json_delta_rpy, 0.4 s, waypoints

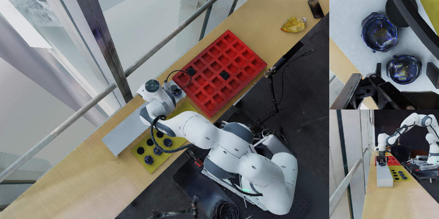R 679 125 82, -1 0 -100, -84 55 1, 71. Camera 341 362 1466, 20 -19 -96, -67 -74 1

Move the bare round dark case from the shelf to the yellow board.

{"arm": {"position": {"x": 1.0, "y": 0.0, "z": -2.3}, "rotation": {"roll": -0.1, "pitch": -0.2, "yaw": 0.0}, "grip": 0.16}}
